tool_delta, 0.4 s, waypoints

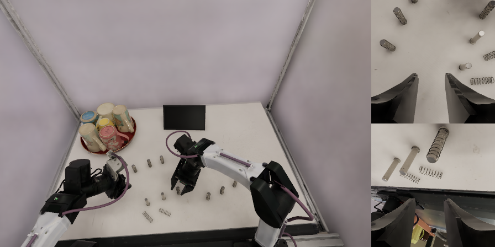R -52 753 319, -36 93 -4, 87 32 -36, 39. L -250 707 329, 60 56 57, 68 1 -73, 36. Camera 859, -2 75 66, 100 3 0

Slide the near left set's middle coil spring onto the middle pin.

R490492507514526459499 L495513497492500502501
